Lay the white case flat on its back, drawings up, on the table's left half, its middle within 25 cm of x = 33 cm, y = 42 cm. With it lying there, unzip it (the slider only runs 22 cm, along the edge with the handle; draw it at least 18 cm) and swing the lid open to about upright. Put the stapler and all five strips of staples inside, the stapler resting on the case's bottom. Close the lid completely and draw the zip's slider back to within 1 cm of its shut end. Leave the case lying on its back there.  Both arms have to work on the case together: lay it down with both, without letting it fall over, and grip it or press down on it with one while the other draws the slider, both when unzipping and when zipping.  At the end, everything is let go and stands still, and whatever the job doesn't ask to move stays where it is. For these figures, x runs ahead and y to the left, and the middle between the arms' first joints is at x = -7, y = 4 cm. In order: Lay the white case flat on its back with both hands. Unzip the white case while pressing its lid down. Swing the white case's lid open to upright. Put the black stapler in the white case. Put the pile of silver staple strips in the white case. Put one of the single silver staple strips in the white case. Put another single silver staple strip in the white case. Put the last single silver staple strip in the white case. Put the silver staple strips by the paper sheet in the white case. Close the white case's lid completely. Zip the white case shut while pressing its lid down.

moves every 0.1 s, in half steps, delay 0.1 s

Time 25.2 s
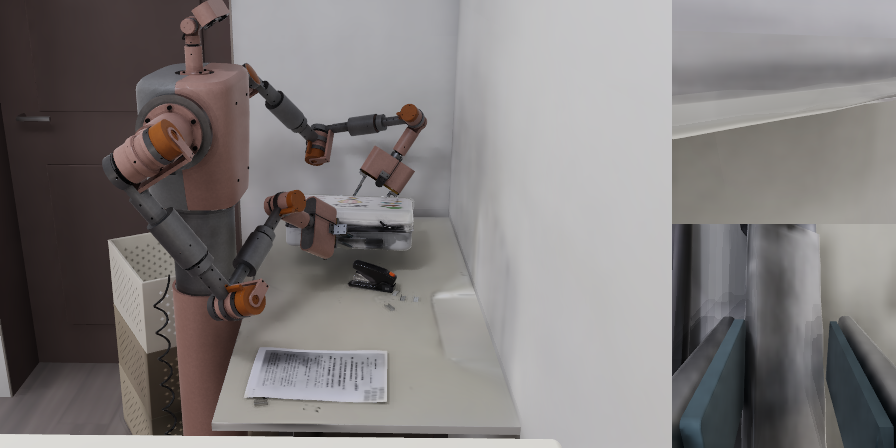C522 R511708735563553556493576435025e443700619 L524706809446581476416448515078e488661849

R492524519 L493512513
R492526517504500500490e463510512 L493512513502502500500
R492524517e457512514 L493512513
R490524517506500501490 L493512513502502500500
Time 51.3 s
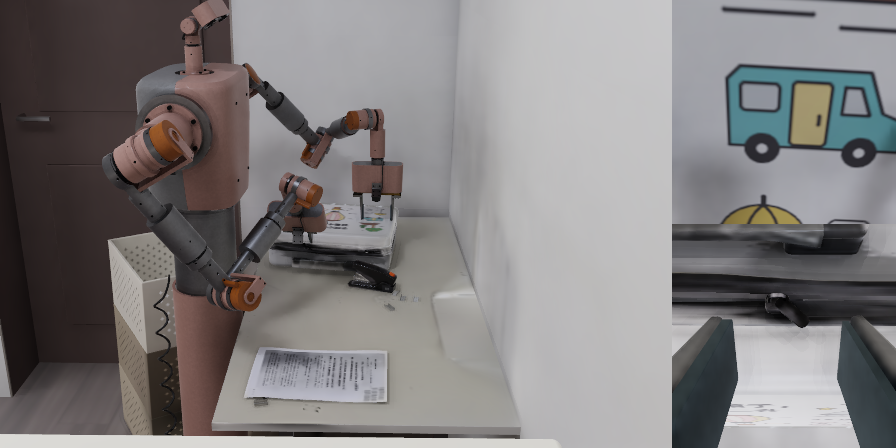C522 R480709741510574566401500515032e441698630 L532707779501600500400501510078e491662844

L500504500
L500504500
hold
hold
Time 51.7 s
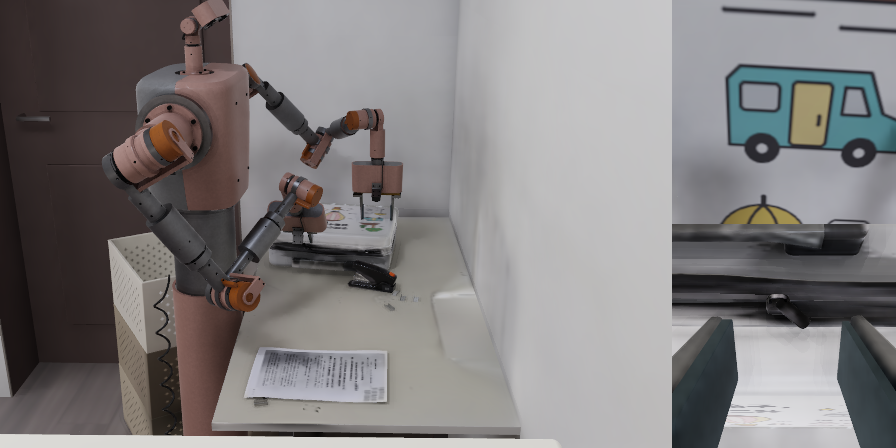C522 R480709741510574566401500515032e440698630 L532707779501600500400501510078e491662844

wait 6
R503516512e496500504
R507546531e491500509
R505552534e491500509
R500530516e494500505
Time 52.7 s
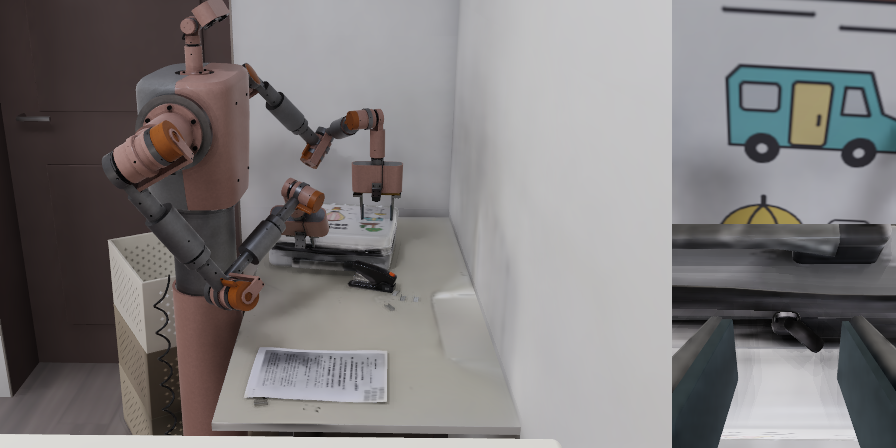C522 R481713744510574567401500515032e439698631 L532707779501600500400501510078e491662844

R498508504
hold
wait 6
R500504502
R501508506
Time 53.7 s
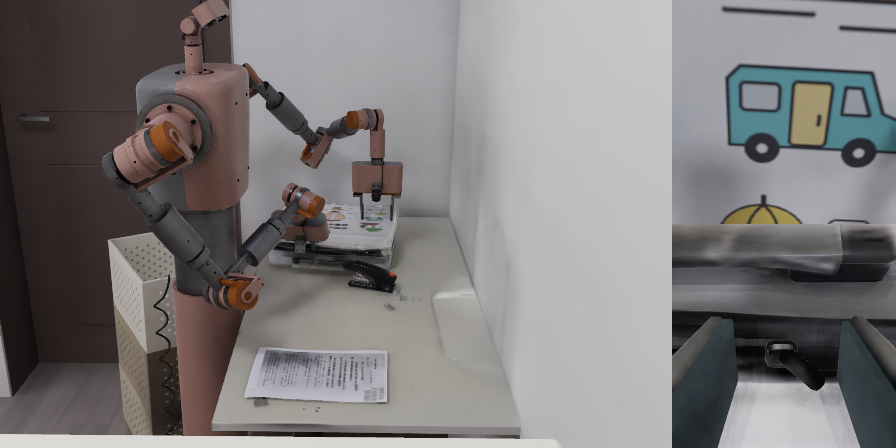C522 R481717746510574566401499515032e438698632 L532707779501600500400501510078e491662844

R501508508
R501510508
R501510508
R501510508
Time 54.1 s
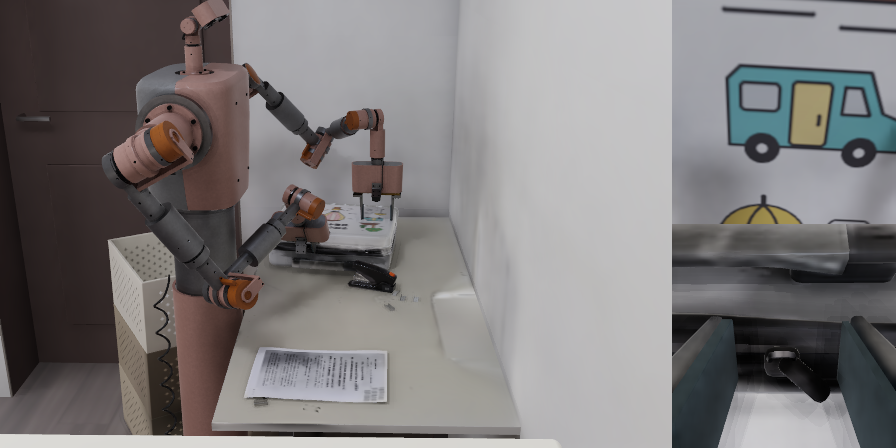C522 R481719748510574566401500515032e438698633 L532707779501600500400501510078e491662844

R501510510
R501510510
R500500500
R500500500
